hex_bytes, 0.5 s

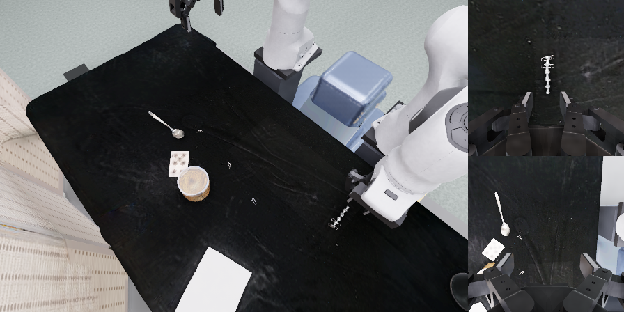R -73 386 559, 0 100 0, 76 0 65, 85. L 304 595 176, 0 100 -1, -72 0 70, 36. Camera 704, 0 89 46, 100 0 0

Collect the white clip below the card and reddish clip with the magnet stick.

8008008008008008000027FB803808800800800933
